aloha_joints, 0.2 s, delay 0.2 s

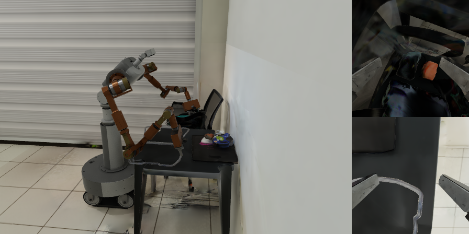R joints 158 -69 -63 -114 15 126 -4, 430 -462 99, 27 0 -96, 0 -100 -1, 84. L joints 20 45 -53 -109 -43 64 2, 492 311 63, 38 -43 -82, -85 -51 -12, 84. Camera 531 -1775 809, -10 93 -34, 99 11 0
[0.347, 0.794, -0.920, -1.907, -0.755, 1.117, 0.038, 1.00, 2.754, -1.201, -1.095, -1.998, 0.257, 2.197, -0.065, 1.00]

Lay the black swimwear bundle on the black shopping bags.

[0.503, 0.805, -0.923, -1.840, -0.593, 0.950, 0.180, 0.99, 2.754, -1.201, -1.095, -1.998, 0.257, 2.197, -0.065, 1.00]
